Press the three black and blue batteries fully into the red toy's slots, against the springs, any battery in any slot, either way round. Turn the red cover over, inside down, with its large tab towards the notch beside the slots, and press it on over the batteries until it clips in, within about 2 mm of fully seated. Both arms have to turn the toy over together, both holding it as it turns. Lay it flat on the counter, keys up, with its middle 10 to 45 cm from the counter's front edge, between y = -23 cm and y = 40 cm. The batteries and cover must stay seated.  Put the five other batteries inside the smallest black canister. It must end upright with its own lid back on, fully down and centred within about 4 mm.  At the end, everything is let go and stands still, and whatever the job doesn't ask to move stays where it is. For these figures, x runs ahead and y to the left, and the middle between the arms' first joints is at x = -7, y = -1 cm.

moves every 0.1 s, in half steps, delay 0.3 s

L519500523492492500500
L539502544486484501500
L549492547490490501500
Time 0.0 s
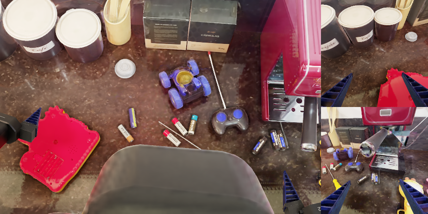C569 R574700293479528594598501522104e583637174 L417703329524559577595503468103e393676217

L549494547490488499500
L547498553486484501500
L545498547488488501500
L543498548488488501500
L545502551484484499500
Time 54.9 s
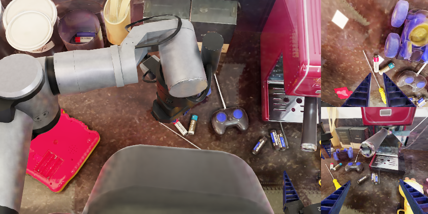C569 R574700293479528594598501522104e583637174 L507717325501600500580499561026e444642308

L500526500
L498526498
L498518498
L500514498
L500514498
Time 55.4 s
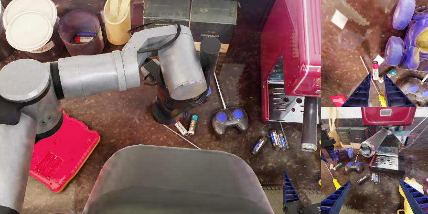C569 R574700293479528594598501522104e583637174 L507724326501600500580500561026e445645307

L500514498
L498514498
L498512498
L500512498
L500510498
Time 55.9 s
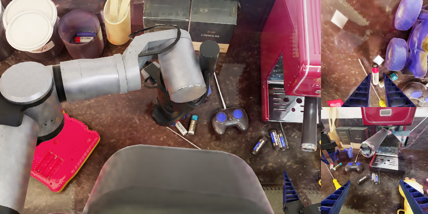C569 R574700293479528594598501522104e583637174 L507727326501600500580500561026e445646307

L498508498500500500474
L498504498500500500474
L500502498500500500487
L500502498500500500488
L500502498500500500488
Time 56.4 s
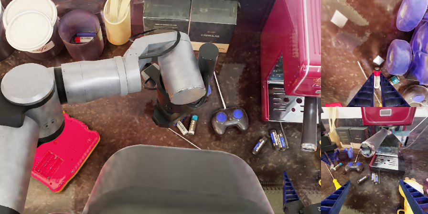C569 R574700293479528594598501522104e583637174 L507729326501600500580500561013e445647307

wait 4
L498464498
L498426500
L491414519504496500490
L476424527504490500490
L460448538506482498490
L455464545508480498490
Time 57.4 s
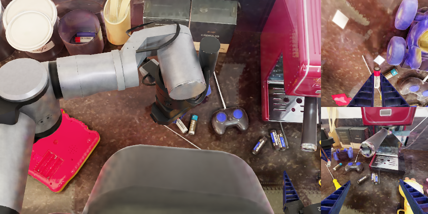C569 R574700293479528594598501522104e583637174 L506718327500600500579500562013e442643308

L451474545506480498490
L451476545506480498490
L449476545506478498490
L451476545506478498490
L472484528504488500490
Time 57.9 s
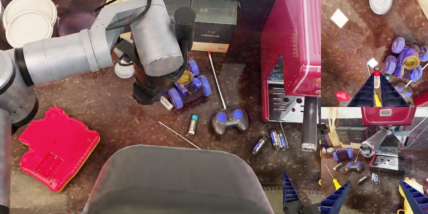C569 R574700293479528594598501522104e583637174 L493709337501600505566496575013e433637309

L472484528506488500490
L458480539506482498490
L447474549508478498490
L470484530504486498490
L472484530504486498490
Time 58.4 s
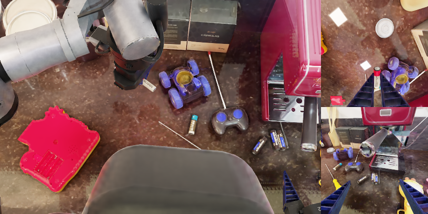C569 R574700293479528594598501522104e583637174 L483705347500599510554491583013e425634308

L460480538506480498490
L447476549506476500490
L470484530504486500490
L468482532504486498490
L458478541506482498490
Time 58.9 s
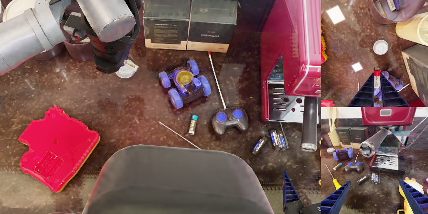C569 R574700293479528594598501522104e583637174 L472701356499599514540487591013e419632307

L445476551508478498490
L449480549508478498490
L445484551508476498490
L454488543506480498490
L454494543506480498490
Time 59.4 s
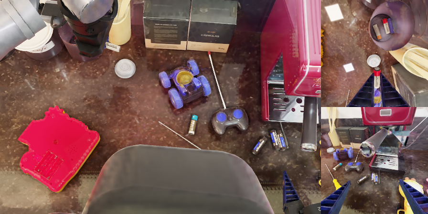C569 R574700293479528594598501522104e583637174 L461697366498598519525482595013e416630306

L451500547508478500490
L458500539506482500490
L472518528502488498490
L480534527502492498490
L485552521
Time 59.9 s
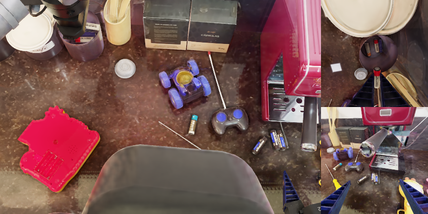C569 R574700293479528594598501522104e583637174 L449696377495597524507477597013e415630306

L491558517
L495556512
L495548512
L497538510
L498520506
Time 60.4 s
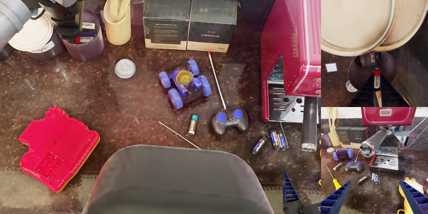C569 R574700293479528594598501522104e583637174 L446709382495597524504476597013e418635306

L498514504
L498516506
L498520506
L498516504
L498512504
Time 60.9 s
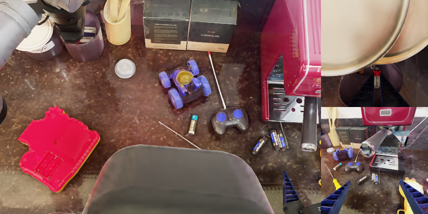C569 R574700293479528594598501522104e583637174 L445715383495597524504476597013e422638307

L498510504
L498508504
L498508502
L500508502
L500506502
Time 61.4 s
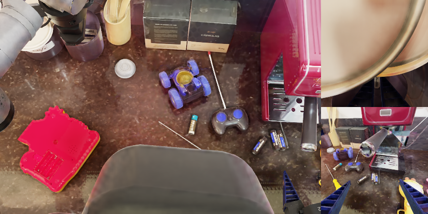C569 R574700293479528594598501522104e583637174 L445719384495597524504476597013e424640307

L500502502500500500514
L500500502500500500509
L500498502500500500506
hold
hold
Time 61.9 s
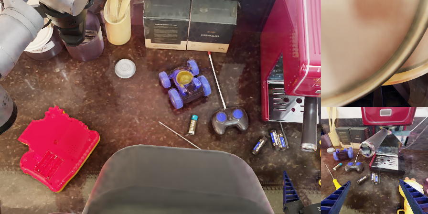C569 R574700293479528594598501522104e583637174 L445720385495597524504476597022e424641307

hold
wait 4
L503456488
L507410478
L513388477
L518396473502506500500
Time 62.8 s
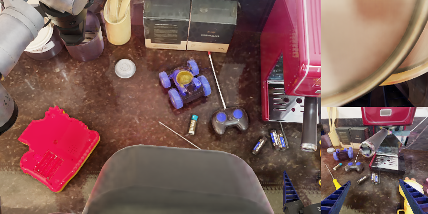C569 R574700293479528594598501522104e583637174 L445718383494597523503477597021e423639307

L526430468500516500510
L538460466500526500510
L548486461498534502506
L552494461498538502500
L554504459496538502500e500516500
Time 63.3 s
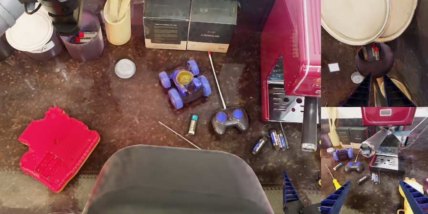C569 R574700293479528594598501522104e583637174 L450696376497597524513477596030e415630305

L552508459496538502500e504520500
L556514457496538500500
L552516459496538500500
L552520459496538500500
L552522459496538500500
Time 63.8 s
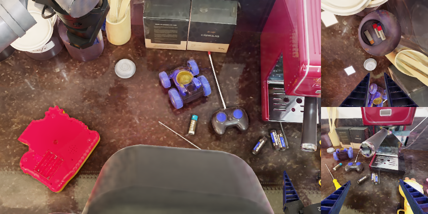C569 R574700293479528594598501522104e583637174 L463697366503598522545479587031e415632305

L552524457496538502500
L552524457498538502500
L552524457498538500500
L552524457496538500500
L552524457496538502500
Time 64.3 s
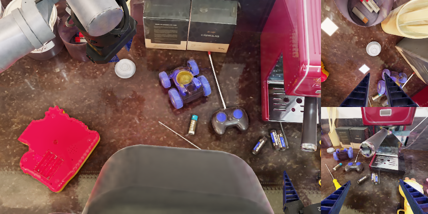C569 R574700293479528594598501522104e583637174 L477701356508598517573482566031e418635306

L552522457496538502500
L552520459496538502500
L552520459496538502500
L550520461496538500500e536524502
L548520461498536500500e536524502
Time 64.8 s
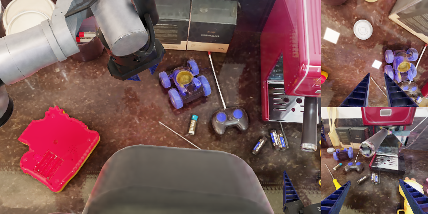C569 R574700293479528594598501522104e583637174 L490707345512599510592485537031e425638307

L548522459496534500500
L548524459496538502500
L529514478498522502500
L525510480498518502500
L527512478498522502500
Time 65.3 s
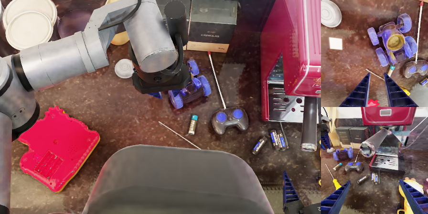C569 R574700293479528594598501522104e583637174 L503712334514599503599486504031e435642308

L530514472498522500500
L513508487500510500500
L513506491500510500500
L515508489500512500500
L517508487498512500500
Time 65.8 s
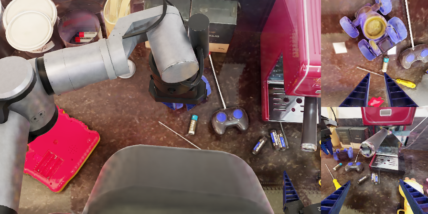C569 R574700293479528594598501522104e583637174 L509715329513599499598487488031e442643308

L512506491498508502500
L510504493500506502500
L506504494500506500500
L506504496500506500500
L508506494500506500500
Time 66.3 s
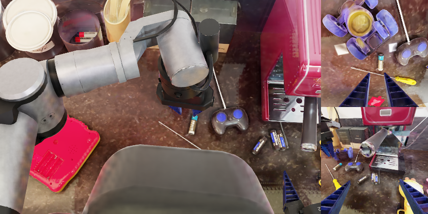C569 R574700293479528594598501522104e583637174 L513716327512599497597487479031e445644307

L508506494500506500500
L506504498
hold
hold
hold
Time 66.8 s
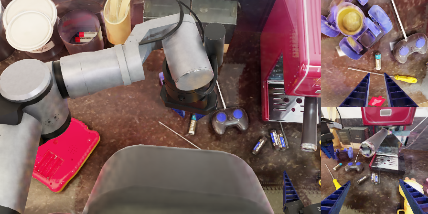C569 R574700293479528594598501522104e583637174 L515717325512599496596487475031e447644307

hold
L504518500500498500500
L508534498500494500500
L504528496
L502524496
L504524498500498500500
L504526496
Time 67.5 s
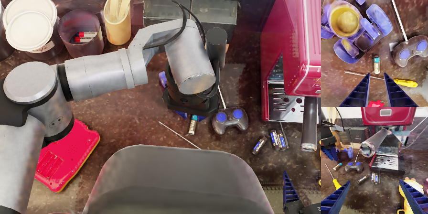C569 R574700293479528594598501522104e583637174 L516721325512599497596487477031e448646306

L502518498498496500500
L502516498
L500514498
L500514498
L500514498
